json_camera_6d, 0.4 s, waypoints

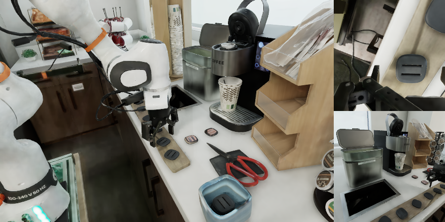R -15 104 744, 8 87 49, 70 -40 59, 84. Camera 478, -9 -87 -49
{"arm": {"position": [-0.015, 0.104, 0.744], "rotation": [-0.709, -0.290, 0.643, 0.700, -0.398, 0.593], "gripper": 0.084}}

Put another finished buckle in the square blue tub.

{"arm": {"position": [-0.013, 0.103, 0.745], "rotation": [-0.709, -0.289, 0.643, 0.699, -0.400, 0.592], "gripper": 0.084}}
